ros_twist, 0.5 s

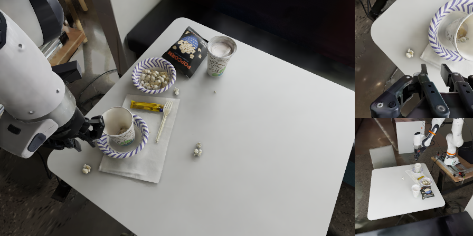R 441 -113 143, 0 0 -100, 75 66 0, 29. Camera 712 -207 653, -17 42 -89, 92 38 1

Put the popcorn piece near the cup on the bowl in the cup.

twist: {linear: {x: -0.015, y: -0.048, z: -0.070}, angular: {x: 0.00, y: -0.01, z: 0.00}}
gripper: {position: 0.040}
